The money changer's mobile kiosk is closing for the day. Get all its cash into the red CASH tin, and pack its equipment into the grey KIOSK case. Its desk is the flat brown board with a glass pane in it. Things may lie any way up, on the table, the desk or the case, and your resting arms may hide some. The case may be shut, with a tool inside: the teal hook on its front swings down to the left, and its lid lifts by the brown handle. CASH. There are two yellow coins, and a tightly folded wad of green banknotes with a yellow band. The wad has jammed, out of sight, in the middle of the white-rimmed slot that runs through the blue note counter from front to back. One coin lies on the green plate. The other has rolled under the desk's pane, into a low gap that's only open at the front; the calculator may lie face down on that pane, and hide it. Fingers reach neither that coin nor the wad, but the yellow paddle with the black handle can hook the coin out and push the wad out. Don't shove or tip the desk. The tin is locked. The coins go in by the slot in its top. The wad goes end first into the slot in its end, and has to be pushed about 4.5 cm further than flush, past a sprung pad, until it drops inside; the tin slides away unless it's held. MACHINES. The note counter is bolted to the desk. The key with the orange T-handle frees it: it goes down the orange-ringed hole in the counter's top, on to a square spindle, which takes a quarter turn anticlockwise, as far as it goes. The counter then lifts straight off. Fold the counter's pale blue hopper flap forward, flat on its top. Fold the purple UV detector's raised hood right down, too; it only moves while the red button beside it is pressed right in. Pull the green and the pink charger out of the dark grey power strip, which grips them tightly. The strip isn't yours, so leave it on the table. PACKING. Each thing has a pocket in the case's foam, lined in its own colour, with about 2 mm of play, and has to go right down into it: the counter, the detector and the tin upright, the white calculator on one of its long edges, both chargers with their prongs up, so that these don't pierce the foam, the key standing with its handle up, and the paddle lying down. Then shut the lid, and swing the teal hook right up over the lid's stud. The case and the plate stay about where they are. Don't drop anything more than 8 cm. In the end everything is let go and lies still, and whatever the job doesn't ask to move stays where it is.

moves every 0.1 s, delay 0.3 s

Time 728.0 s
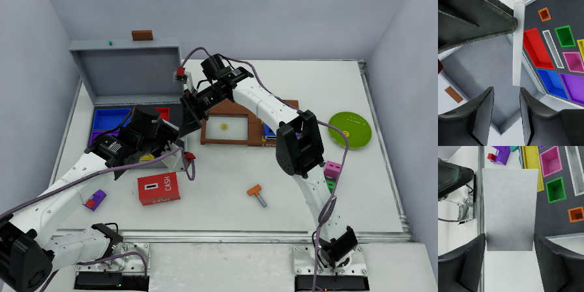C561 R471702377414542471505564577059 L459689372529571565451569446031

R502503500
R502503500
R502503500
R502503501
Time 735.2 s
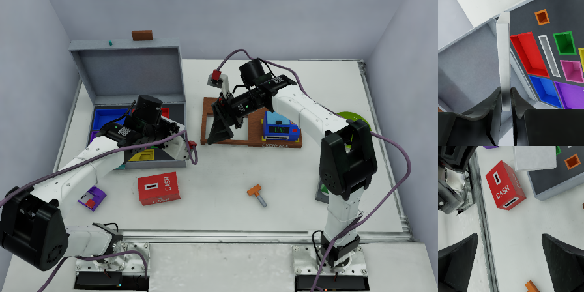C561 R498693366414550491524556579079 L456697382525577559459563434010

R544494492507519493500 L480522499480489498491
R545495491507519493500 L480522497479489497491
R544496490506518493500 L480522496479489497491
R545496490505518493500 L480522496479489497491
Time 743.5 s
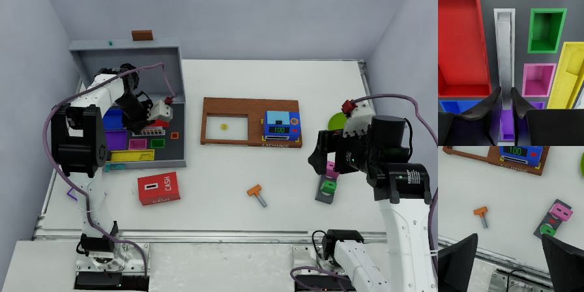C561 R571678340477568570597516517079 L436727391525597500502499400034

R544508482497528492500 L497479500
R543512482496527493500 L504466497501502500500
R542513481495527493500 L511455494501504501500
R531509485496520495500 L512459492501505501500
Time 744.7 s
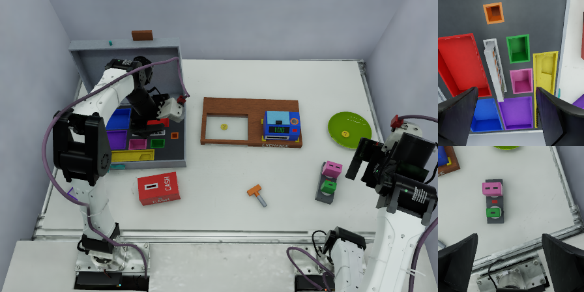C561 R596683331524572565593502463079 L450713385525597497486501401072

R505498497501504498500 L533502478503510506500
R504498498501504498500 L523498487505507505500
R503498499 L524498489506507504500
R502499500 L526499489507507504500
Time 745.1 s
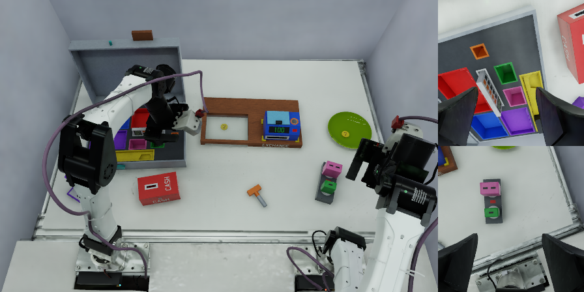C561 R597683331526572564592502461079 L462715376520598492471498404072

L533501486507509505500
L527498489507507504500
L527498489507507504500
L526501489506507504500
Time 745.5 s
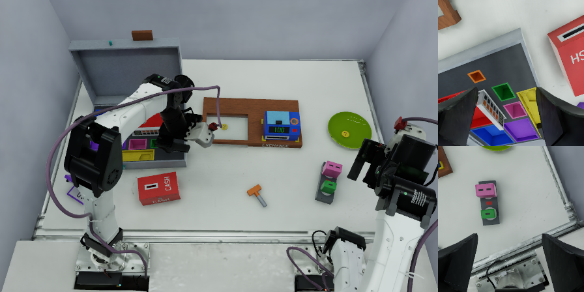C561 R598683330529571564591501458079 L471717371517598491462498408072

L531504486506509505500
L526504488505507504500
L527508488504507505500
L527511489504507505500
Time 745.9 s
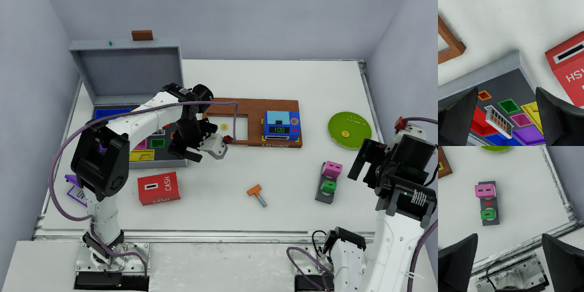C561 R598683330529571564591501458079 L481718366515599493452501412072

L532513486504509506500
L528507490505507504500
L531504491506508503500
L532502494507508503500
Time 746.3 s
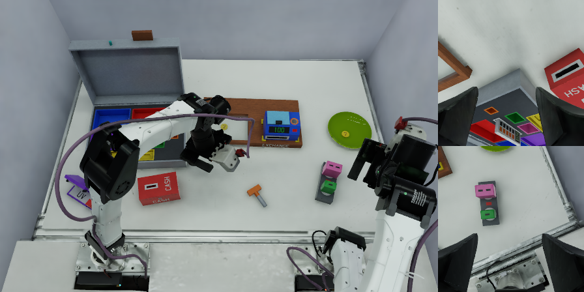C561 R598683330529571564591501458079 L489722360511599492443500418072

L539504492507509503500
L531503493506507503500
L531504491505508503500
L531503492506508503500
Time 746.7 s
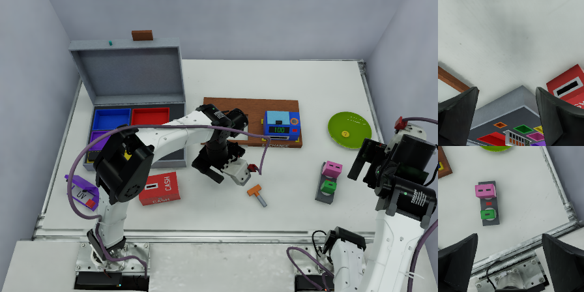C561 R598683330529571564591501458079 L499725356508599492435500424072

L538504490506510503500
L529503490506508503500
L529504487505509504500
L526503489505508504500
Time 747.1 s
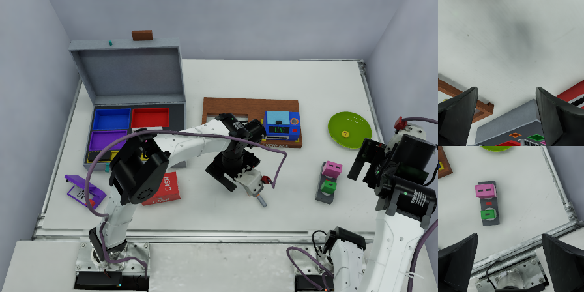C561 R598683330529571564591501458079 L509728352507600494428501431072

L530503490506509504500
L526504488505509505500
L514501490504506505500
L510498494504505505500
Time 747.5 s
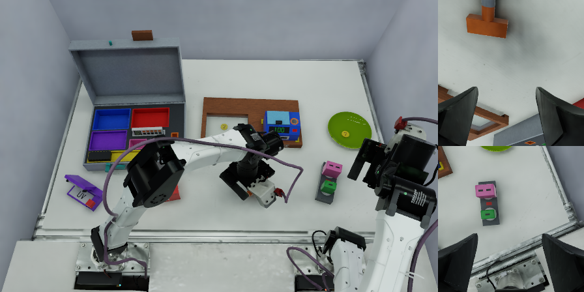C561 R598683330529571564591501458079 L519731348506600495422502438072

L507497496504504504500
L510497497504505504500
L509499494504505504500
L508499494504505504500
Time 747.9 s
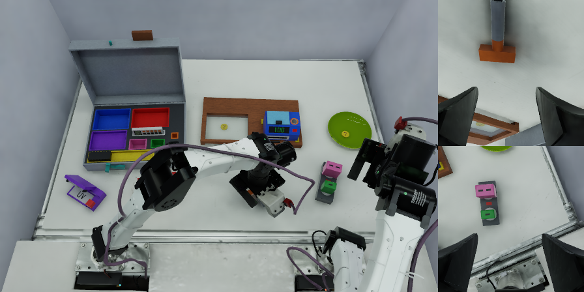C561 R598683330529571564591501458079 L524732345504600496419501442072

L506498495504504504500
L507497496504504503500
L507497497504504503500
L505497497504504503500
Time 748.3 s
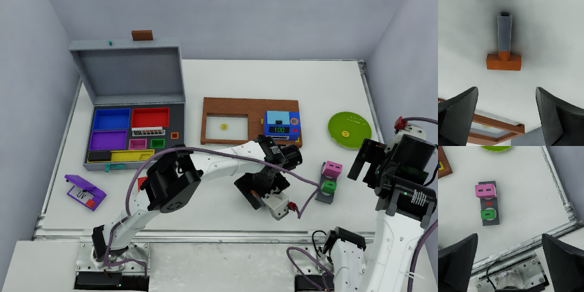C561 R598683330529571564591501458079 L527734343503600496416500445072

L502497498503503504500
L500496499503502503500
L499496499503502503500
L499496499504502503500
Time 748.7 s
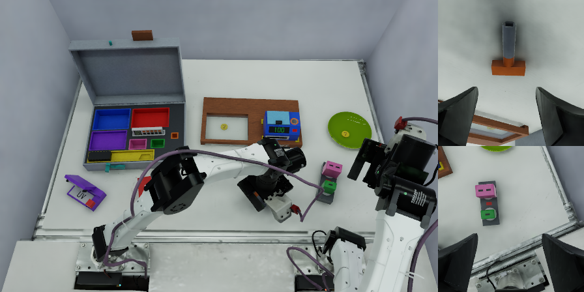C561 R598683330529571564591501458079 L530734342502600497415500447072

L499496499503502503500
L499496499503501502500
L500497500
L499499501
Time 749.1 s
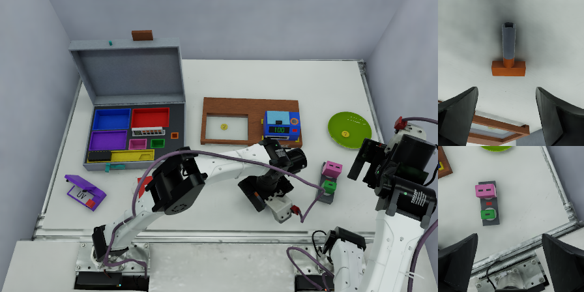C561 R598683330529571564591501458079 L530734342501600498415500448072

hold
hold
hold
hold
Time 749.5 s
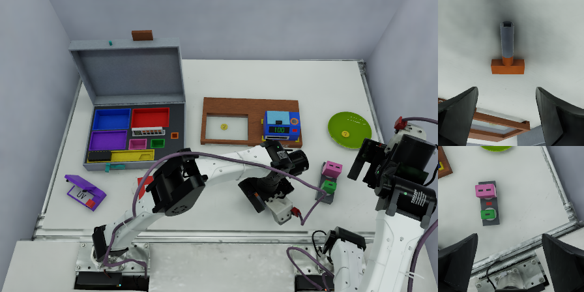C561 R598683330529571564591501458079 L529733342500600500414499449072

L500503501
L499507502
L499512502
L498517503500499500500
L498521503
L499522503
L499519503
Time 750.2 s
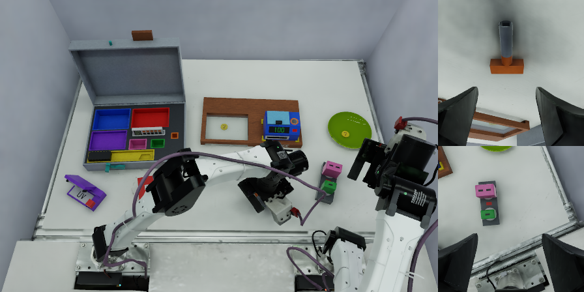C561 R598683330529571564591501458079 L529734341499600499414499449072

L499518503
L500516503
L500517503
L499516503
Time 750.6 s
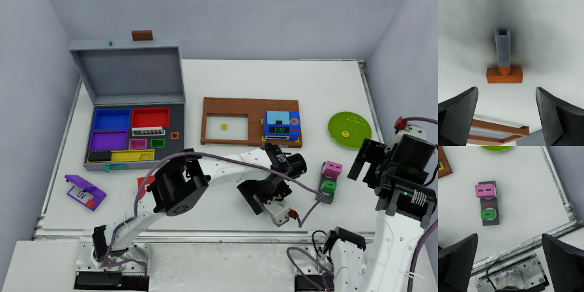C561 R598683330529571564591501458079 L529738341498600499414498449072

L498516503
L498516503
L498515503
L498513503
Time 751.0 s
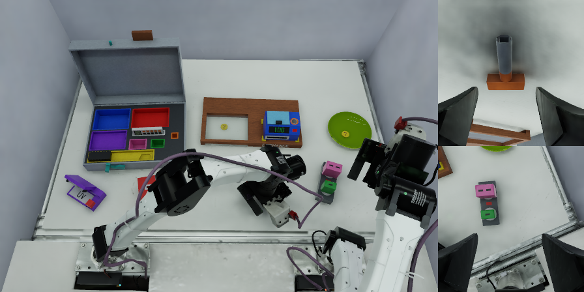C561 R598683330529571564591501458079 L529741342499600499414499449072

L498511502
L498509502
L497508502
L497508502
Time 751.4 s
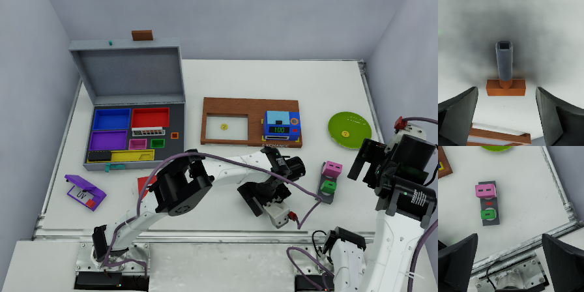C561 R598683330529571564591501458079 L529742342499600500414499449072

L497508502
L498507502500499501462
L499504501500500500462
L499502501500500500472
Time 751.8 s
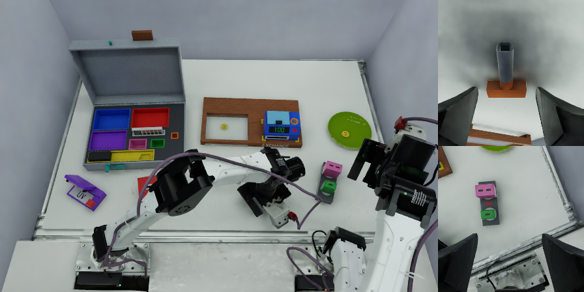C561 R598683330529571564591501458079 L529743342499600499414499449072

L500502501500500500489
L500502500500500500489
L500502500500500500489
L500502501
